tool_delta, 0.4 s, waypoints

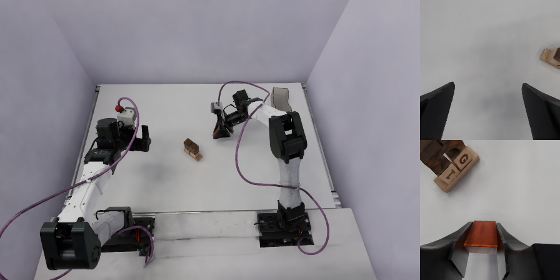R 48 890 558, -85 51 -15, -7 17 98, 29. L -263 784 466, 22 57 79, 97 -8 -21, 91. Camera 952, 2 86 51, 100 -3 0

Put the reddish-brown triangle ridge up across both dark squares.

R494453460479454531488 L500500500500500500500
